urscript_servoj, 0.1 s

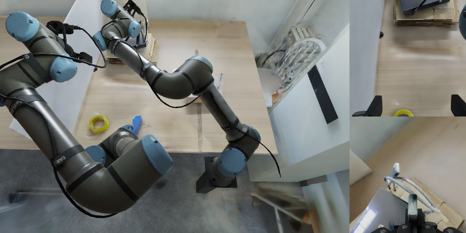R joints -40 -146 -28 -82 52 92, 800 182 280, 60 -27 -75, -65 -71 -26, 8. L joints -45 -53 -111 -86 73 42, 368 367 415, 46 1 -89, 0 -100 -1, 87. Camera -200 -49 1006, 47 0 -88, 2 -100 1
servoj([-0.6986, -2.5409, -0.4825, -1.4388, 0.9006, 1.6100]) # right
rq_move(231) # right
servoj([-0.7928, -0.9271, -1.9329, -1.4959, 1.2714, 0.7244]) # left
rq_move(1) # left

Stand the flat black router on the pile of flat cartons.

servoj([-0.7013, -2.5443, -0.4849, -1.4316, 0.9027, 1.6066]) # right
rq_move(254) # right
